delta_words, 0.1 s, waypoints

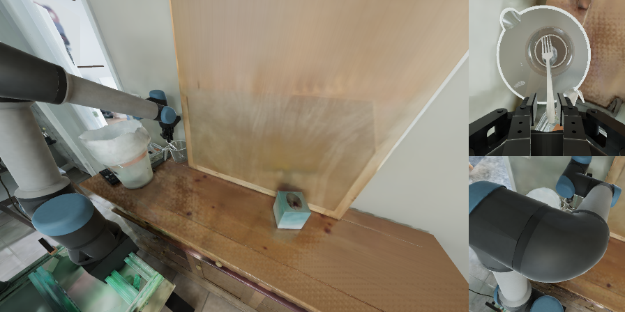R -402 467 818, -4 99 14, -13 13 -98, 24. Camera 639, 3 58 81, 100 -5 0

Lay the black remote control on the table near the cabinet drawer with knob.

R left 54 up 68 away 10 tipnear 6 cw 5 tipright 10 open 1
